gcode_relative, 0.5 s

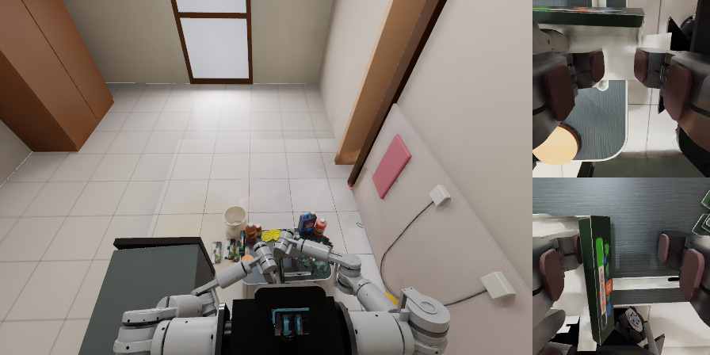R 481 -103 16, 0 -4 -100, -2 -100 4, 101. L 382 -21 61, 0 -19 -98, -100 0 0, 48. Camera -86 66 1549, 65 -3 -76, -3 -100 2

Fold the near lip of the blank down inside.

T1 G91 G1 X0.0 Y0.0 Z0.0 A0.0 B0.0 C0.0 S100.7
T2 G91 G1 X-15.2 Y-4.7 Z5.9 A0.0 B-0.2 C0.3 S62.4
